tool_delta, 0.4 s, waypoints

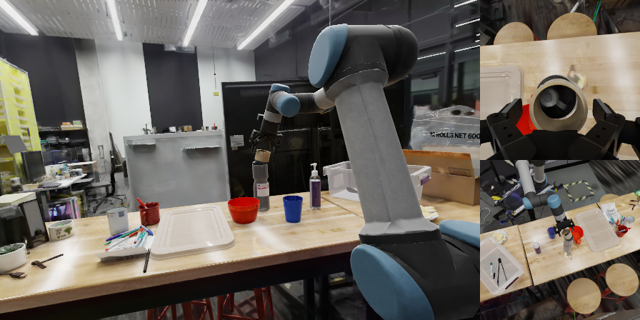R 100 107 1056, -26 92 28, 96 21 20, 85. Camera 382, -1 13 99, 100 6 0

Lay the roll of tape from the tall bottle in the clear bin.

R500502505500499500444
